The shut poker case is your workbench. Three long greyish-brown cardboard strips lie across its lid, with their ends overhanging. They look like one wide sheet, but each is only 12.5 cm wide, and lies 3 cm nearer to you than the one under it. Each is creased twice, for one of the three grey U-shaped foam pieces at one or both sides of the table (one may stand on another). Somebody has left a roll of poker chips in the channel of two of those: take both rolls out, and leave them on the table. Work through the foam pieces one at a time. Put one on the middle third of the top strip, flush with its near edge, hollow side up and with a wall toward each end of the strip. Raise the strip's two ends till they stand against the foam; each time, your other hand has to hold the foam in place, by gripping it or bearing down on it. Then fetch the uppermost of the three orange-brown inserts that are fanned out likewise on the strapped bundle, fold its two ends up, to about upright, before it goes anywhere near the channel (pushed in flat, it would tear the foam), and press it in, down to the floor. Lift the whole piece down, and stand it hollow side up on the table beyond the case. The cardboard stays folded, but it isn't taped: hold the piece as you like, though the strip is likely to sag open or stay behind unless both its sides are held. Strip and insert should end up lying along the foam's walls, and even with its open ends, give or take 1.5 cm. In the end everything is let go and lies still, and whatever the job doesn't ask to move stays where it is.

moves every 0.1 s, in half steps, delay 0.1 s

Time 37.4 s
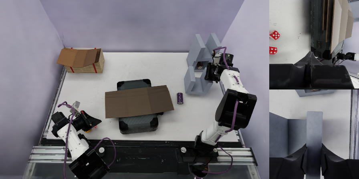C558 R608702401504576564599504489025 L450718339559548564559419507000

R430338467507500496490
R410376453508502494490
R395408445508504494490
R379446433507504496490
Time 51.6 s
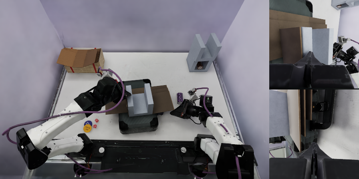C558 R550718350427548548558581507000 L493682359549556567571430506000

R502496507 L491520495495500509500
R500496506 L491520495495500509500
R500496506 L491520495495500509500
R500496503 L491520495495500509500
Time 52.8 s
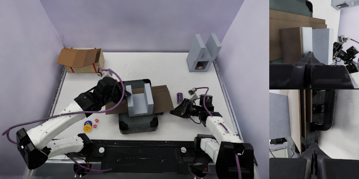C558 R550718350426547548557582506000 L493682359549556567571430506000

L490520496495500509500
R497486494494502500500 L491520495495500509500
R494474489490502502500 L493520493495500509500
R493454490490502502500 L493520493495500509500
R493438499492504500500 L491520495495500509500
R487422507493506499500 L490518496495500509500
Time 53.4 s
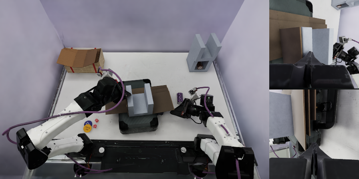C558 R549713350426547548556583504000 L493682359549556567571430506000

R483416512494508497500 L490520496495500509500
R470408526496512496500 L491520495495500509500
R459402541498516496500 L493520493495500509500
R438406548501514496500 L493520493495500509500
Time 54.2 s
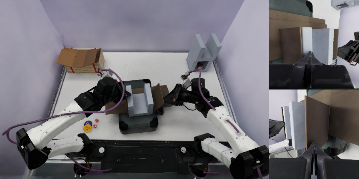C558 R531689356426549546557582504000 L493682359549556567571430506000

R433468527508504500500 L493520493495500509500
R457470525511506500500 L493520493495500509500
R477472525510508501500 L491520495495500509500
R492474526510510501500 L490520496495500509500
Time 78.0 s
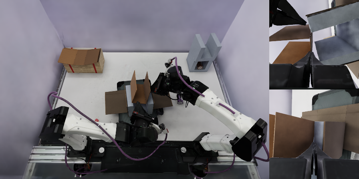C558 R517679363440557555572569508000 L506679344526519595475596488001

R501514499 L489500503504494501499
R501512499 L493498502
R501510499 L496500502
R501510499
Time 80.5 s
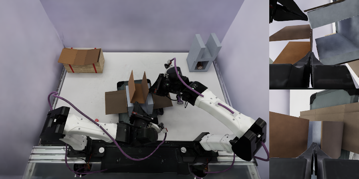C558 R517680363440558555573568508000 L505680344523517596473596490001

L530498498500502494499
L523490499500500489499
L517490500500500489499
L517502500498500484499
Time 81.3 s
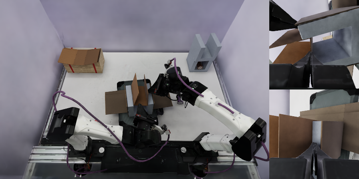C558 R517680363440558555573568508000 L508687344523516596477597490001

L504550498504498455499
L503548500506496448499
L503540500506496445499
L503540500503496462499
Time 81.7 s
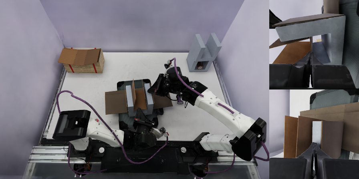C558 R517680363440558555573568508000 L507698344525511596491599491001

L500540503504498479499
L499522501501498487499
L499508501500498492499
L500494500500500492499
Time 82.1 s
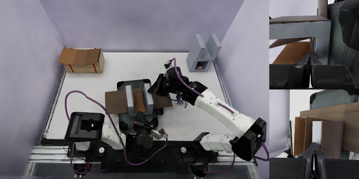C558 R517680363440558555573568508000 L507704344525508596497600492001

L500492500500500492499
L500492500501500493514
L500492500500500494508
L500492500501500496507
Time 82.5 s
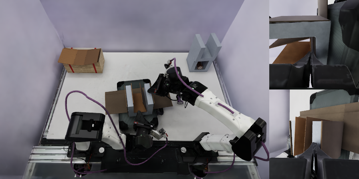C558 R517680363440558555573568508000 L507704344525508596499600492011

L500494500
L500494500
L500496500
hold
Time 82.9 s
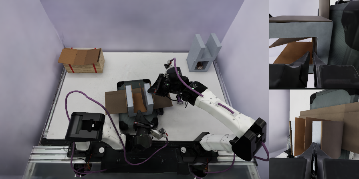C558 R517680363440558555573568508000 L507703344525507596501600492009

L497500486500498503500
L496502472
L502496455500506503500
R500500500 L510488443500514497500
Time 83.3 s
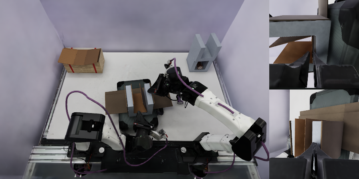C558 R517680363440558555573568508000 L507704341526508596497600493009

R499494501501500501500 L511480450498516493500
R497486503 L507482460498514493500
R497484503 L498490482498506496500
R497480503 L494496492
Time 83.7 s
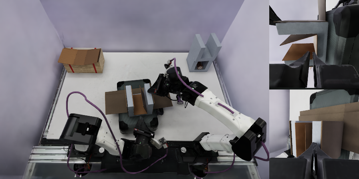C558 R517680363440559555573568508000 L509702334535507593500600493009

R500470500500500500500 L493500499
R501462496500500497500 L494500500
R496434502 L496498499
R489408509507498504500 L496498499
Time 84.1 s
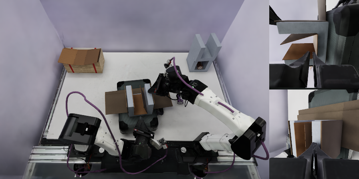C558 R517680362443563552576565505000 L509702334535507593499600493009

R488410513513500507500 L496498499
R486416515519500512500
R488430513520500514500
R485432516520500516500
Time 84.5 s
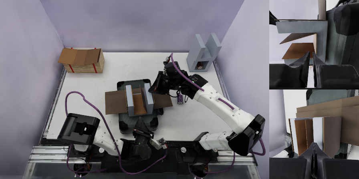C558 R518678361446568549579562502000 L509702334535508593499600492009

R482428519522500518500
R481426520523500519500
R481428520522500518500
R483440517520500516500
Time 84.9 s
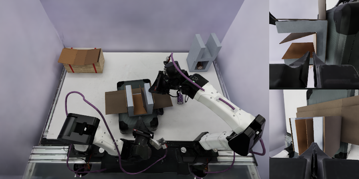C558 R517674362444566551577563504000 L509702334535507594499600492009

R488456513516500512500
R495472509512500508500
R496486504504500504500
R497496503
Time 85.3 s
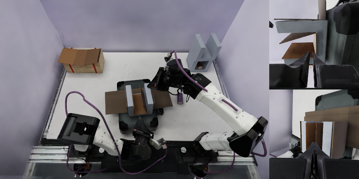C558 R516669364441558555574567508000 L509702334535507594499600492009

R499502501
R500504500
R500508500
R500506500
R500508500
R500506500
R500506500
R500506500
R500506500
R501504499
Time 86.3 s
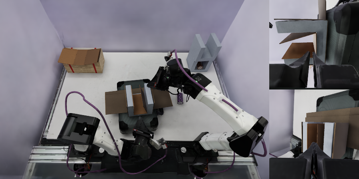C558 R515668364441558556574567508000 L509702334535507594499600492009

hold
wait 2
L497504500492498500500
L494506500486494500500
L494500497477492501500
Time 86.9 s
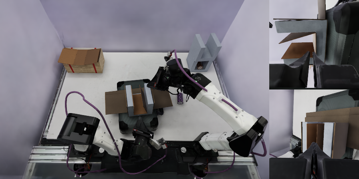C558 R516669364441559555574567508000 L508702334534509594499600491009

L494496497475492501500
L489502497470492505500
L480508498466492509500
L476502496461486510500
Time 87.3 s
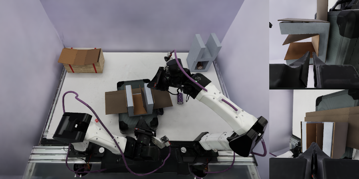C558 R516669364441559555574567508000 L510699333531519593504598479009

L473492496456482505500
R509508503504504487514 L472486501463476484500
R516516504506506476509 L468490505471468464500
R516518504510508463520 L459500511483462442511
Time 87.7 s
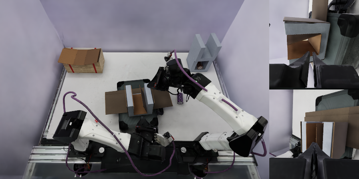C558 R516669364443560556576565508011 L510694331527532591515592463009

R514520502512508456509 L459498511491458422511
R511522503512508456519 L458498512498458415515
R513522504512508456512 L457490514502458414508
R514522502512508459517 L458488512505460419511
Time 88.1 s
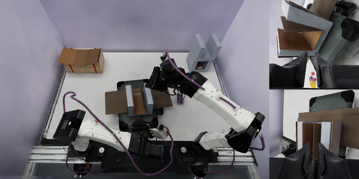C558 R515670363454566559585551510030 L506696331522529593553577464025

R513518504512506461509 L459486511506464423506
R514518502512508464513 L466486509505466431509
R517516505510508466508 L473486511507470435505
R520516505512508464515 L472482509501468432513
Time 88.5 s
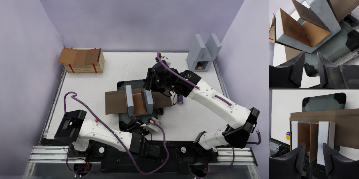C558 R515671362464569563592538511045 L501696332514524596583550475035

R520516505513510460511 L468476511497466428510
R521516504514510456520 L458454518488466423528
R520518502516510451513 L450440524479466420521
R511518503514508453521 L452446521483476442515
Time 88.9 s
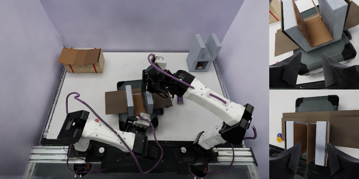C558 R514672362475571566597523512067 L499693332510524597598515486064

R503516500513504457513 L459458519489484468500
R507512501512504467510 L475488512497492497500
R514508502508504477500 L485508507499494513500
R523504505507506484500 L485510507500494514500
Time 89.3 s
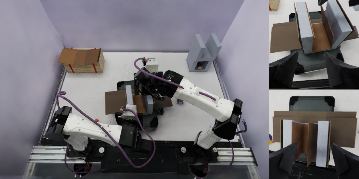C558 R512674361484571568599510513080 L496686334510527596599495491065

R520502505507506487500 L485510507499494513500
R516502507507504490500 L485508507499496513500
R514502505507504490500 L483506506499496513500
R510502504505504491500 L485506507499496513500
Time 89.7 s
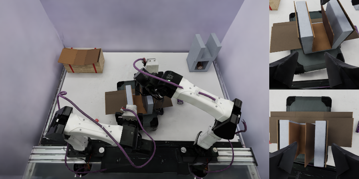C558 R514674362487570570599507512080 L495687334509527596600496492065

R507504501503502494500 L487506505500498511500
R504504498 L492504503500498508500
R501504499
R500504500
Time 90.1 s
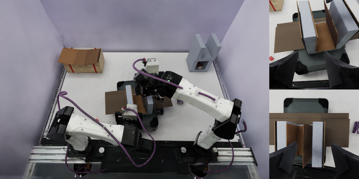C558 R515674362489569571599504511080 L493688335506527596600502493065

R500506500
R499506499 L503498500
R499504499 L504498498
R499504499 L503498500
R499504499 L503498500
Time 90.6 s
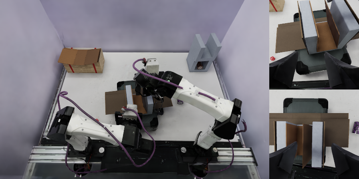C558 R515674362489569571599504511080 L493688335506527596600502493065

R499504499 L503498500
R499504499 L503498500
R499504499 L503498500
R494510500 L507498513500496497500
R489514500500502503500 L513500527498492496500
R483522500502502504507 L512500542500488497500
R477526501502502507507 L508502549500486500500
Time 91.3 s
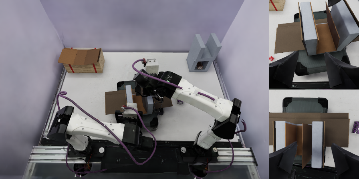C558 R514676362490570571599503511082 L494687338502528596600499498065

R477534503503502508505 L500502552500484503500
R480538506505502510500 L496500554500482503500
R490550505504502507500 L498500537501488501500
R500550500503502506500 L503500520
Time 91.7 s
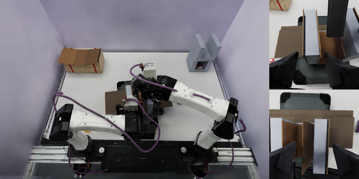C558 R513685361491571570599501511087 L492687347492528596600500509065

R499524501503502508500 L507500504
R496494502506502511500 L507500501
R501482501505502510486 L507496501501504501496
R509482503505502510486 L507496501
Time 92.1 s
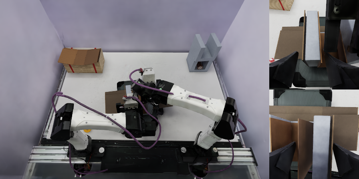C558 R513690361492571569599501511084 L492688347492529595600499509064

R516482501505502510475 L504496501503502503493
R520482502505502510485 L501496501
R514482502503502508489 L499496501
R510482504504502507500 L501496501
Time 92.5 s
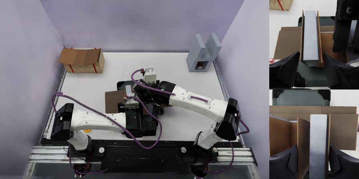C558 R515690361491571570599501511059 L493688347492529595600501508058

R504482504503500508500 L501496501
R504484504503500508500 L501496501
R504484504503502508500
R503482503503502508500
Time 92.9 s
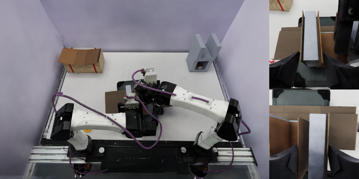C558 R515690361491571570599502511059 L493688347492528596600501508058

R503482503502502507500
R502488504
R500494503
hold
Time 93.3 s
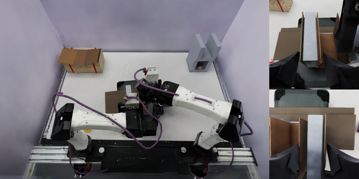C558 R516688361490570571599504511059 L493688347492528596600500508058

R496498499
R497498500
hold
hold
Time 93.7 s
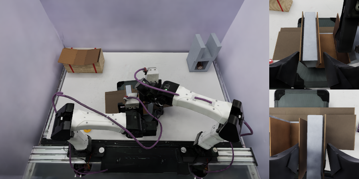C558 R516688361489570571599504511059 L493688347492528596600499508058

hold
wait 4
R499498501501500501461 L499500499499500501462
R499498501501500501461 L500500500499500501462
R499498501500500500472 L500500500500500500471
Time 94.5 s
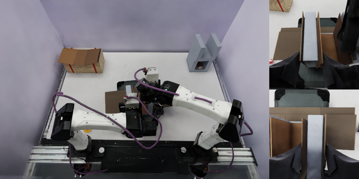C558 R516688361490570571599504511028 L493687347492528596600501508028

R497498500501500501493 L501502499499500499492
R497498500501500501493 L503502500499502499492
R497498500501500501493 L503502500499500499492
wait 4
R500480506500496500490 L510480507500502500490
R502460510500494497490 L519460515500504500490
